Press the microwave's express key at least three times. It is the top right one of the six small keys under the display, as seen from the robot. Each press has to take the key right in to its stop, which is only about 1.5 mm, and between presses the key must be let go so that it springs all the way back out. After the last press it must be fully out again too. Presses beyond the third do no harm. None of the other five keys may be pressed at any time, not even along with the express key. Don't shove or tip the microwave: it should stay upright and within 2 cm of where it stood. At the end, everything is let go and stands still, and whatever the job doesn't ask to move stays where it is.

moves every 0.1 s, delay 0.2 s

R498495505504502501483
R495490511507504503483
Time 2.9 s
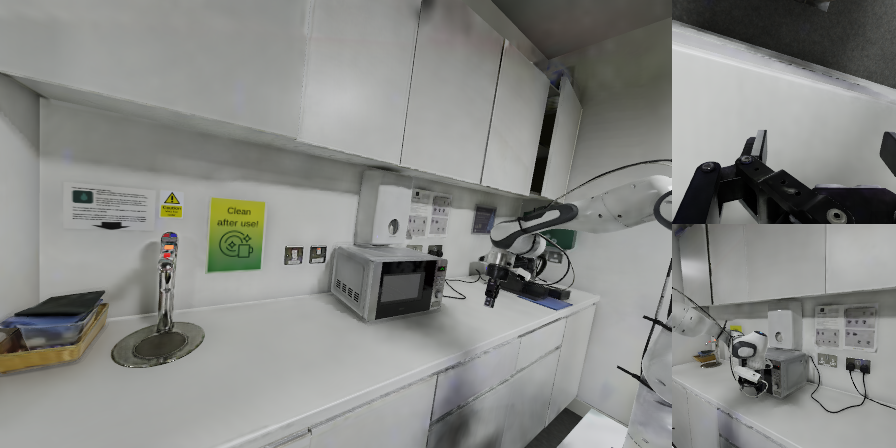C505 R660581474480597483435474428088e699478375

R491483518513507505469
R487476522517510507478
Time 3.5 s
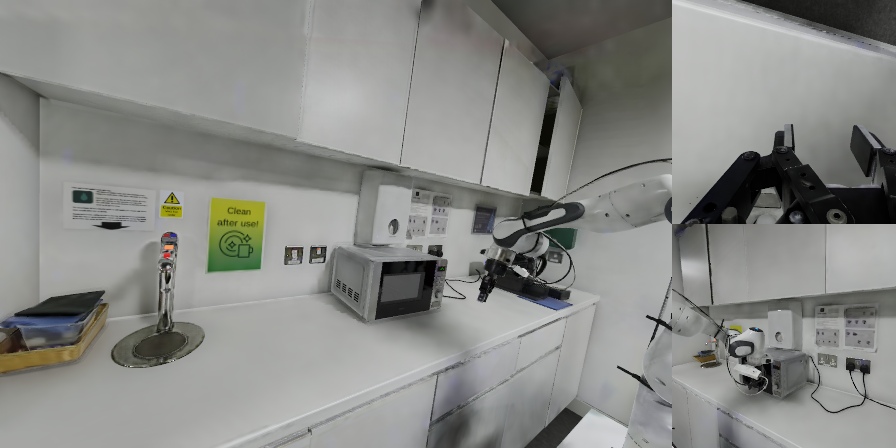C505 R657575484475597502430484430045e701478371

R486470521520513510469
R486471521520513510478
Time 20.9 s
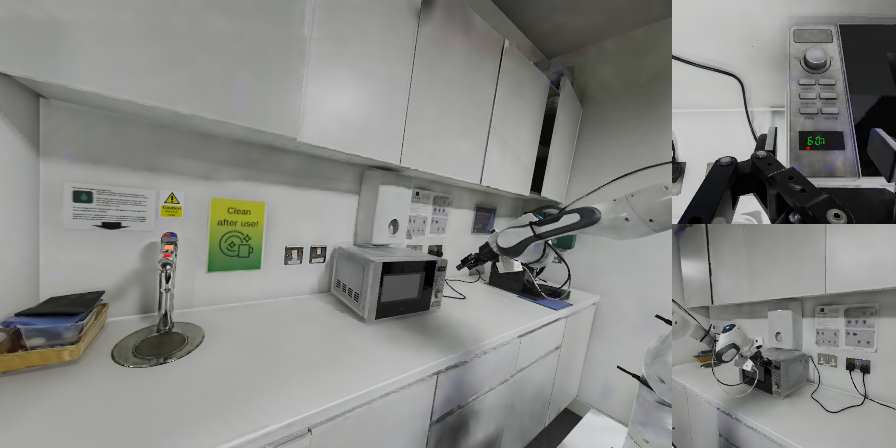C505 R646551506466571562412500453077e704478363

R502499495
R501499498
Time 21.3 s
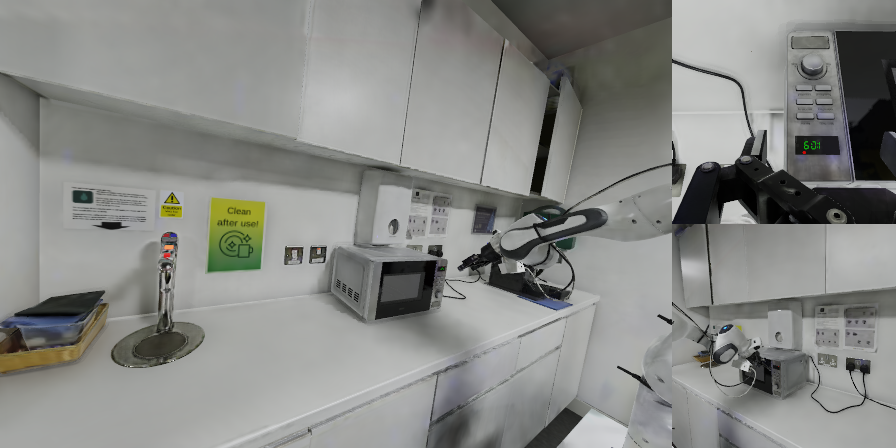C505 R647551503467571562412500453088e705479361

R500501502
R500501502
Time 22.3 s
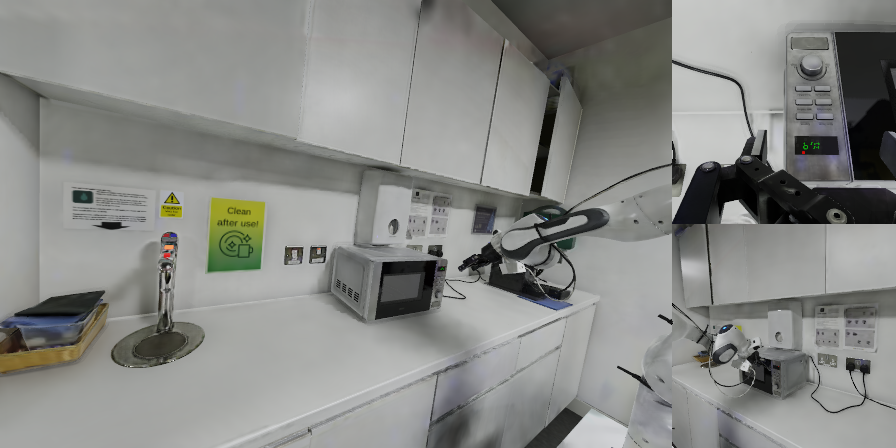C505 R647551503467571562412500453088e706479360

R499499502
R499499502
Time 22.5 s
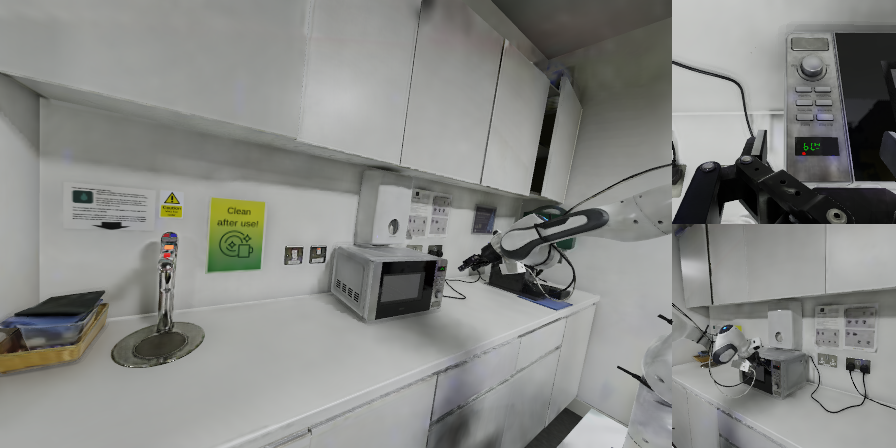C505 R647551503467571562412500453088e706479361

R499499502
hold
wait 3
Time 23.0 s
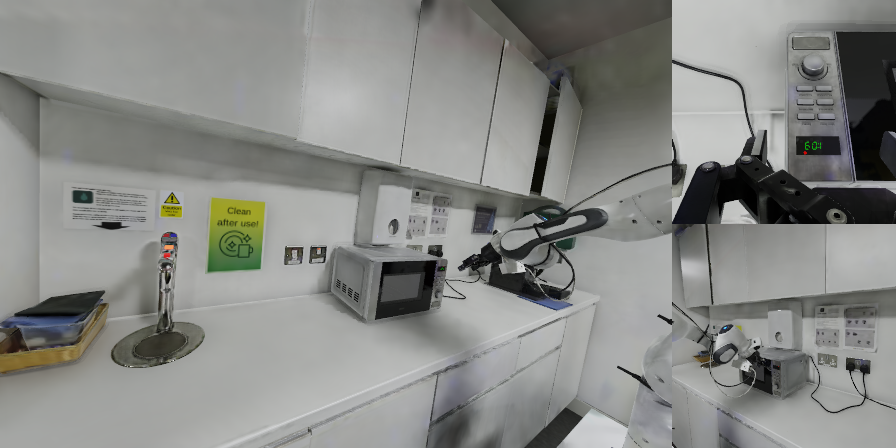C505 R647551504467571562412500453088e705479361

hold
hold
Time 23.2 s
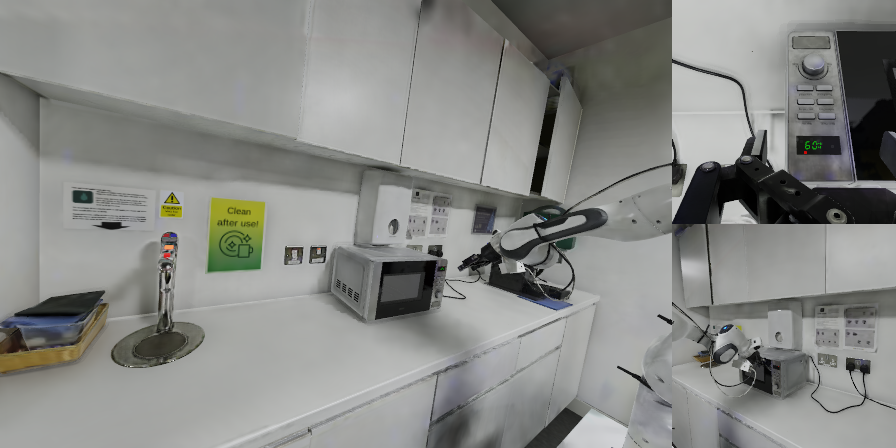C505 R647551504467571562412500453088e705479361

hold
hold
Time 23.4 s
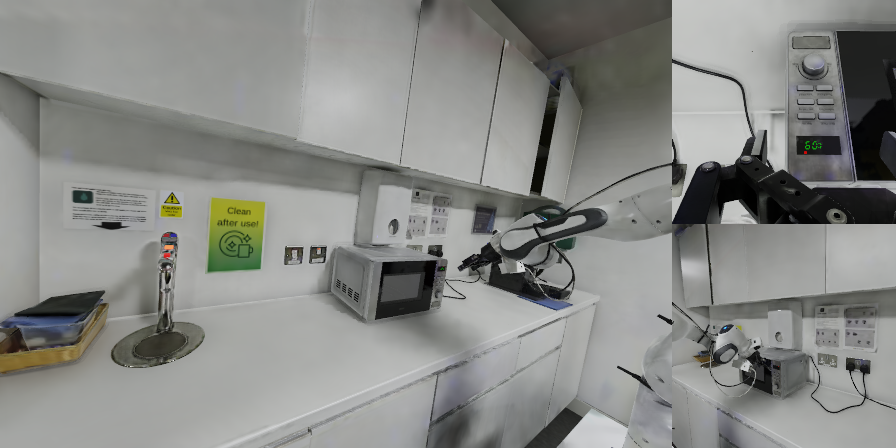C505 R647551504467571562412500453088e705479361

hold
hold
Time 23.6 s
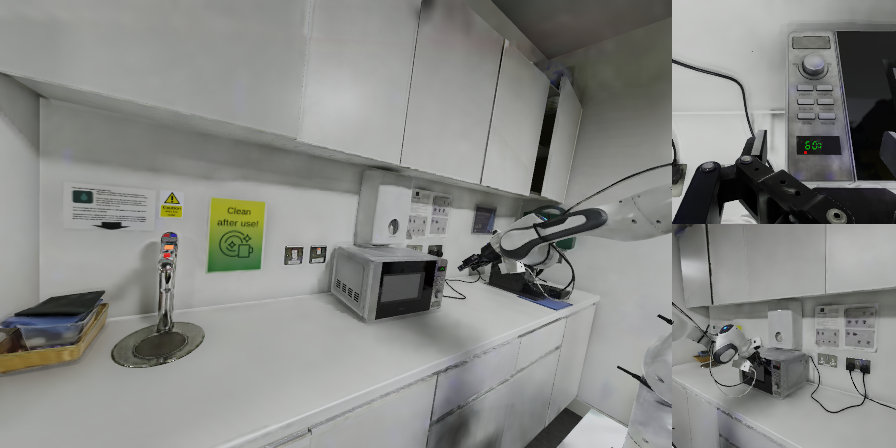C505 R647551504467571562412500453088e705479361

hold
hold
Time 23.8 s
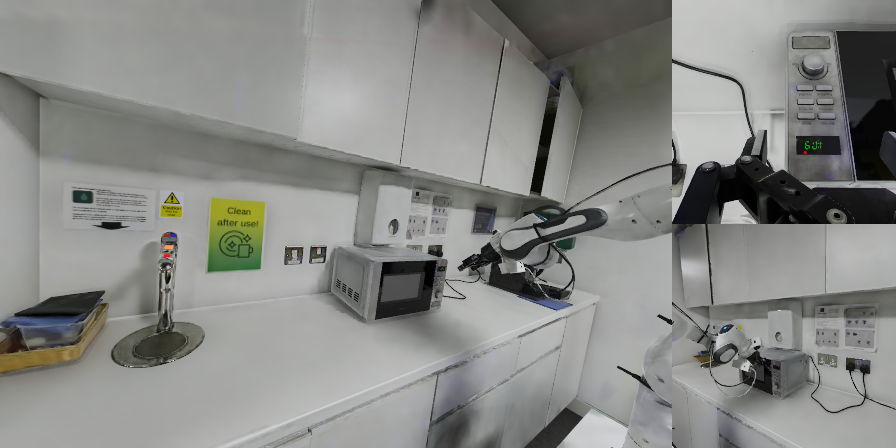C505 R647551504467571562412500453088e705479361

hold
hold
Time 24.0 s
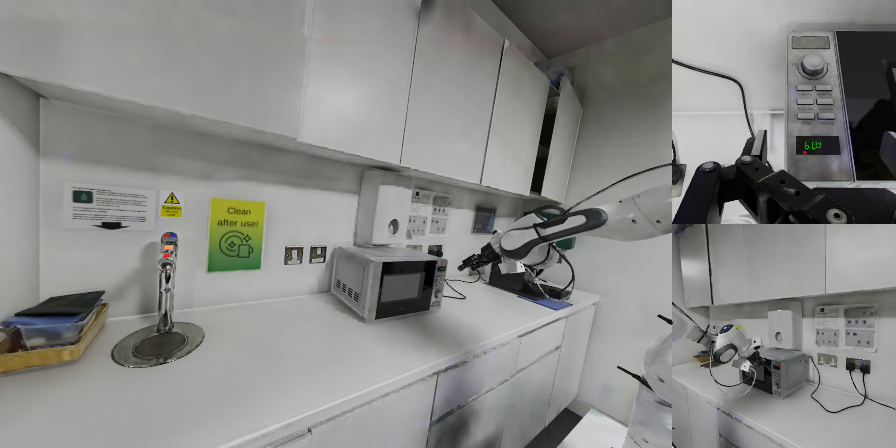C505 R647551504467571562412500453088e705479361

hold
hold
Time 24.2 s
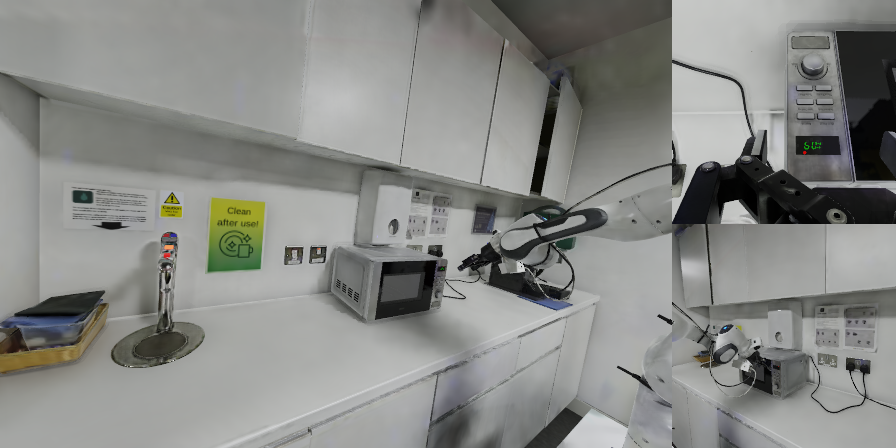C505 R647551504467571562412500453088e705479361

done
